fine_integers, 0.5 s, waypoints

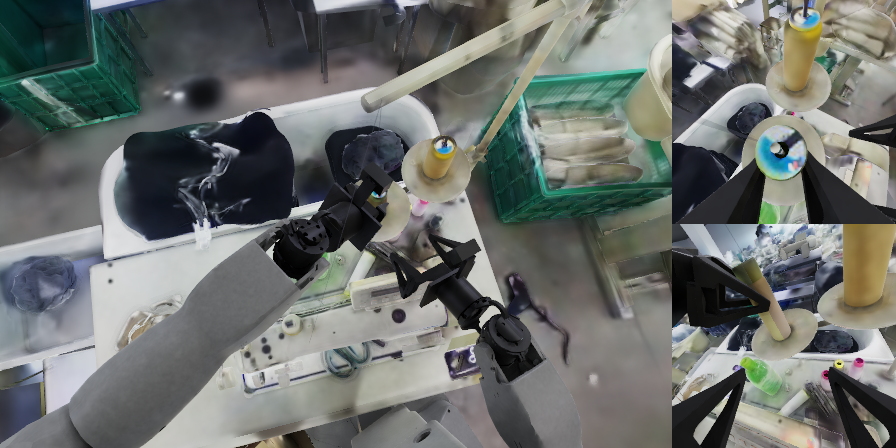R 364 -237 337, 93 2 -36, -10 -95 -31, 89. L 471 -220 376, 13 -77 -62, -98 -19 3, 34. Camera 329 -40 1041, 21 -14 -97, -55 -83 0
36410,-23680,33668,-24034,3857,-16448,8932,47106,-21974,37566,18656,-15194,8662,3442

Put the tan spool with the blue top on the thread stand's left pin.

36329,-23498,33468,-24034,3857,-16448,8932,47148,-21946,37527,18656,-15089,8701,6170
